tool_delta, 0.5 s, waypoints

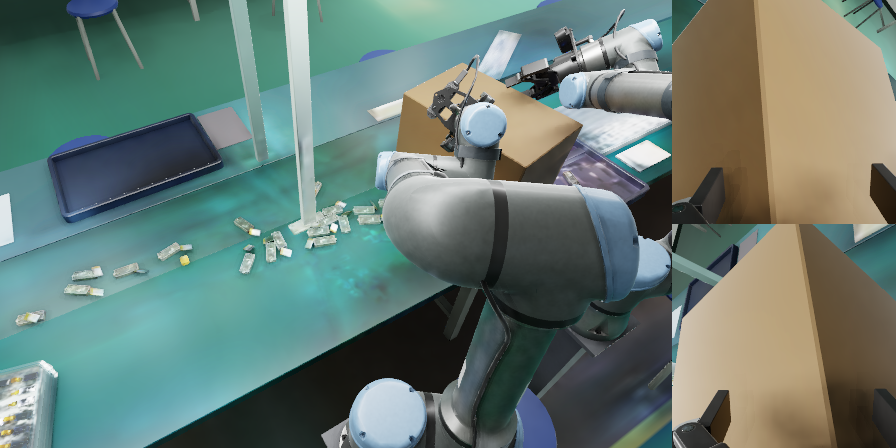R 454 654 1018, -80 57 17, 59 71 39, 88. L 308 655 890, 15 57 81, 59 -71 39, 88. Camera 956, 0 76 65, 100 0 0

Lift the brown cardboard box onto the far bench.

R497500505500500500500 L497499504
